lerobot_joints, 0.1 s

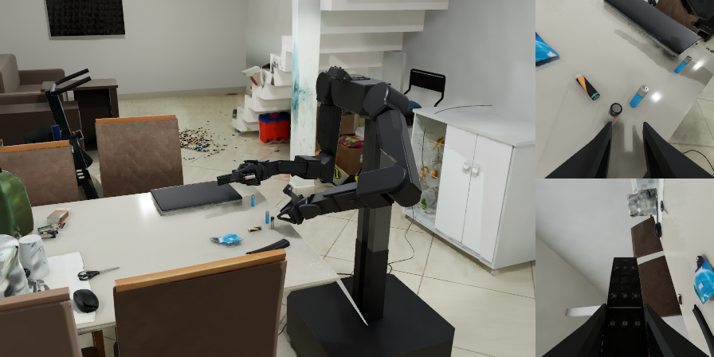R joints -6 -1 13 -97 -103 -12 17, 482 -29 170, 84 53 9, -4 22 -97, 35. L joints 30 -53 -76 104 66 4 -1, 367 130 63, 55 -71 -44, -66 -69 29, 30. Camera 994 1682 813, -33 -88 -34, -94 35 0
{"right_j1.pos": -6.0, "right_j2.pos": -1.4, "right_j3.pos": 13.2, "right_j4.pos": -96.7, "right_j5.pos": -103.3, "right_j6.pos": -11.6, "right_j7.pos": 16.8, "right_grip.pos": 35, "left_j1.pos": 30.0, "left_j2.pos": -53.1, "left_j3.pos": -75.7, "left_j4.pos": 104.2, "left_j5.pos": 66.1, "left_j6.pos": 4.5, "left_j7.pos": -0.9, "left_grip.pos": 30}

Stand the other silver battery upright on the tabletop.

{"right_j1.pos": -6.0, "right_j2.pos": -1.4, "right_j3.pos": 13.2, "right_j4.pos": -96.7, "right_j5.pos": -103.3, "right_j6.pos": -11.6, "right_j7.pos": 16.8, "right_grip.pos": 0, "left_j1.pos": 38.1, "left_j2.pos": -52.1, "left_j3.pos": -72.0, "left_j4.pos": 106.2, "left_j5.pos": 83.8, "left_j6.pos": 2.2, "left_j7.pos": -16.4, "left_grip.pos": 30}
